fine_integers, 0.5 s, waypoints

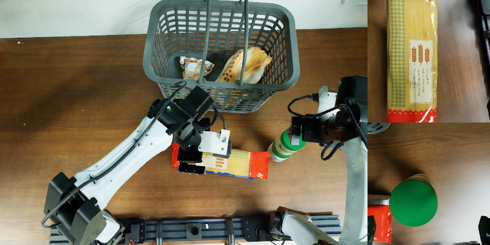R 235 -312 225, 27 -5 -96, -12 -99 1, 101. L 202 -31 176, -18 -42 -89, -98 16 12, 113. Camera 23 24 894, 36 0 -93, -2 -100 -1
23549,-31181,22486,30763,-1897,4329,10114,20228,-3054,17611,17776,-20371,2792,11321

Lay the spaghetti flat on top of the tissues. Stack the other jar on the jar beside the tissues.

23089,-34071,25012,30705,-1625,4782,10160,19335,2383,20221,19425,-19197,3200,11358
